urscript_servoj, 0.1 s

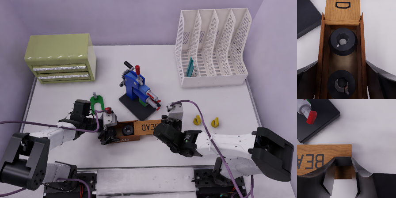R joints 64 74 31 -8 48 44, 220 -105 74, 85 5 -52, 5 -100 -1, 28. L joints -15 77 24 -1 57 49, 205 118 53, 8 -90 -44, -100 -9 0, 75. Camera -165 16 952, 51 -4 -86, -4 -100 2
servoj([1.1108, 1.2858, 0.5336, -0.1382, 0.8392, 0.7643]) # right
rq_move(174) # right
servoj([-0.2574, 1.3365, 0.4146, -0.0178, 1.0025, 0.8584]) # left
rq_move(35) # left

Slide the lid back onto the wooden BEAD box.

servoj([1.1223, 1.3047, 0.5472, -0.1461, 0.8405, 0.7751]) # right
rq_move(252) # right
rq_move(157) # left
